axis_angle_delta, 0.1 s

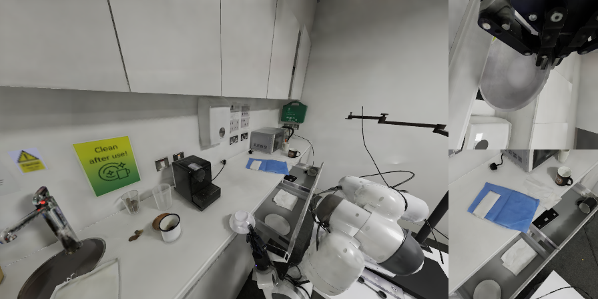R 408 378 45, 58 -14 80, -76 25 60, 8. Camera 220 784 605, 61 -71 -35, -76 -65 0

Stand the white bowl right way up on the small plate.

position: -0.8 -0.6 1.2; rotation: 0.63 -0.74 -0.23 2.6; gripper: 0.0
